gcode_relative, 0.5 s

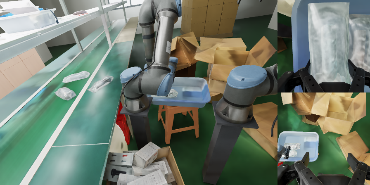R 371 -306 435, 50 2 -87, 1 -100 -1, 87. L 386 119 -188, -10 17 -98, 99 2 -10, 78. Camera -568 -6 543, 75 30 -58, 27 -95 -14

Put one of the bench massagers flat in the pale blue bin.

T2 G91 G1 X-1.3 Y-0.1 Z-28.6 A0.5 B0.0 C-0.5 S38.3
